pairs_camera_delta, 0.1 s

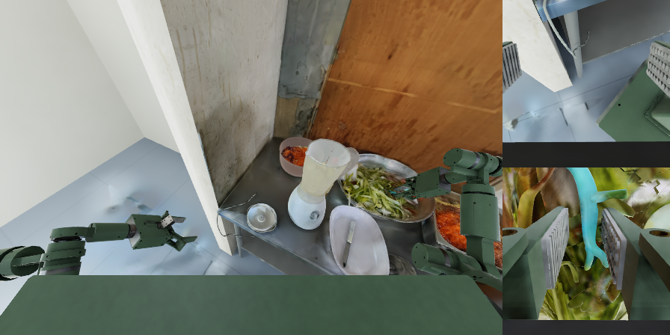R 687 117 805, 1 35 94, -42 85 -31, 24. L -237 236 656, 44 28 85, 64 57 -52, 85. Base. Head 0 48. Camera 804, 0 -68 -74

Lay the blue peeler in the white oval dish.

R: position x=-1 y=+1 z=+1 rotation rx=+0.0 ry=-0.2 rz=-0.4 grip=-11 | L: position x=+0 y=+0 z=+0 | base forward=+0 left=+0 turn_left=-0.1 | head pan=+0.0 tilt=-0.1
